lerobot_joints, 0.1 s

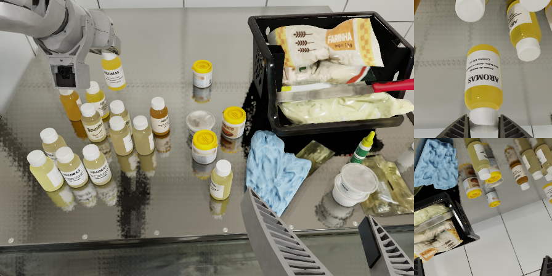R joints -128 -59 115 -166 -9 21 70, 363 -264 296, 92 1 -39, 11 95 30, 119. L joints -52 5 131 -55 20 -29 -34, 812 14 192, 74 -7 -67, 8 100 -1, 29. Camera 246 -148 547, 65 -7 -75, -7 -100 4
{"right_j1.pos": -128.1, "right_j2.pos": -59.3, "right_j3.pos": 114.9, "right_j4.pos": -166.0, "right_j5.pos": -8.8, "right_j6.pos": 20.9, "right_j7.pos": 69.8, "right_grip.pos": 99, "left_j1.pos": -52.1, "left_j2.pos": 4.8, "left_j3.pos": 131.3, "left_j4.pos": -54.8, "left_j5.pos": 19.5, "left_j6.pos": -29.1, "left_j7.pos": -34.1, "left_grip.pos": 24}

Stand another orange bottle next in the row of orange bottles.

{"right_j1.pos": -128.1, "right_j2.pos": -59.3, "right_j3.pos": 114.9, "right_j4.pos": -166.0, "right_j5.pos": -8.8, "right_j6.pos": 20.9, "right_j7.pos": 69.8, "right_grip.pos": 99, "left_j1.pos": -51.5, "left_j2.pos": 5.5, "left_j3.pos": 131.9, "left_j4.pos": -57.5, "left_j5.pos": 20.3, "left_j6.pos": -26.0, "left_j7.pos": -34.1, "left_grip.pos": 13}
